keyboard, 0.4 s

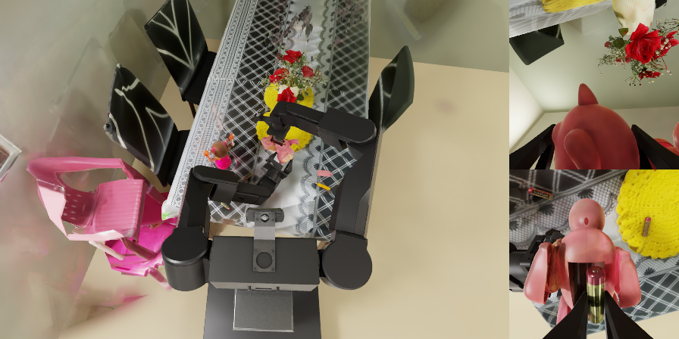R 79 1035 696, 3 100 4, 48 -5 88, 13. L 107 1145 678, 51 -6 86, -81 -36 46, 66. Camera 1281, -2 88 47, 100 2 0

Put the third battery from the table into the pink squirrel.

R> a3 f1 z13 L> x41
